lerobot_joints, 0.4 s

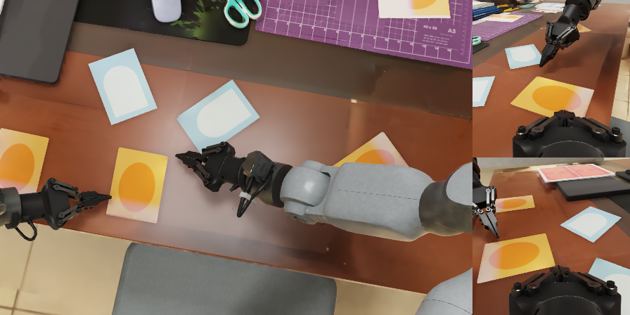R joints 14 64 -106 89 72 17 1, 404 125 24, 17 82 -55, 98 -20 -1, 2. L joints 51 -13 36 -92 -39 -27 24, 299 243 24, 35 -78 -52, -91 -41 0, 3. Camera 128 -39 1301, 22 4 -97, 19 -98 0
{"right_j1.pos": 13.7, "right_j2.pos": 64.3, "right_j3.pos": -105.5, "right_j4.pos": 88.5, "right_j5.pos": 72.2, "right_j6.pos": 16.9, "right_j7.pos": 0.5, "right_grip.pos": 3, "left_j1.pos": 51.1, "left_j2.pos": -12.5, "left_j3.pos": 35.9, "left_j4.pos": -91.6, "left_j5.pos": -39.0, "left_j6.pos": -26.6, "left_j7.pos": 24.5, "left_grip.pos": 4}

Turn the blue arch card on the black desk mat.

{"right_j1.pos": 19.3, "right_j2.pos": 65.6, "right_j3.pos": -103.3, "right_j4.pos": 90.1, "right_j5.pos": 80.4, "right_j6.pos": 5.4, "right_j7.pos": 2.5, "right_grip.pos": 4, "left_j1.pos": 48.5, "left_j2.pos": -14.7, "left_j3.pos": 34.4, "left_j4.pos": -102.8, "left_j5.pos": -39.5, "left_j6.pos": -8.7, "left_j7.pos": 14.2, "left_grip.pos": 3}
